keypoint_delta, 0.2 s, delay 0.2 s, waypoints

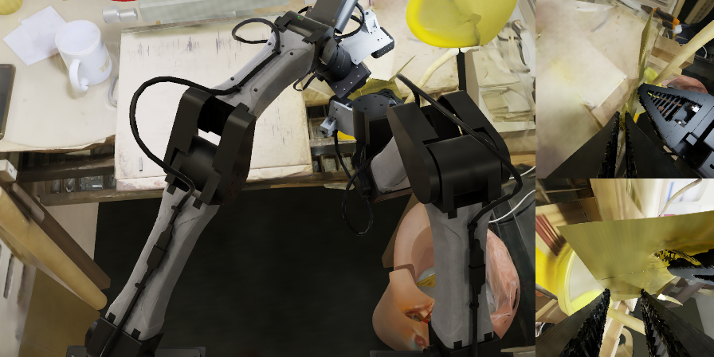R 201 857 605, 28 38 88, 7 -92 38, 42. L 148 815 624, 53 81 25, 48 -5 -88, 10. Camera 854, -2 89 46, 100 2 0

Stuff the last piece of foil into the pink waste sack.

R500501484493499504494498502 L500503499496500505501500495
